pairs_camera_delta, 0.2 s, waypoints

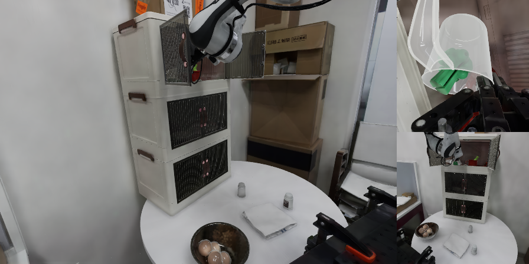R -93 -265 828, -65 37 67, -25 -93 27, 6. Camera 612, -5 -96 -29

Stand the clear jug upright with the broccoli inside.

position x=-19 y=-21 z=+3 rotation rx=+16.9 ry=-9.8 rz=-7.1 grip=-6
